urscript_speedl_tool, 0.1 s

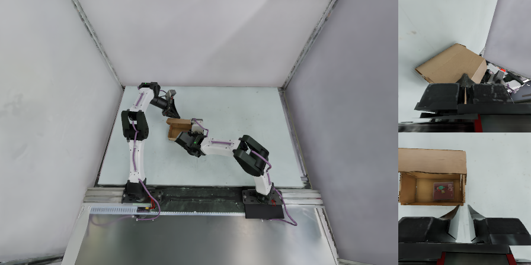R -17 909 482, 10 59 80, 99 -4 -10, 22. L -129 854 600, 82 56 -10, 56 -83 -4, 0. Camera 985, -1 87 50, 100 1 0

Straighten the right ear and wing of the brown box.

speedl(in_tool([0.001, -0.007, 0.001, 0.00, 0.00, 0.00]), a=5) # right
rq_move(190) # right
speedl(in_tool([0.000, 0.000, 0.000, 0.00, 0.00, 0.00]), a=5) # left
rq_move(255) # left
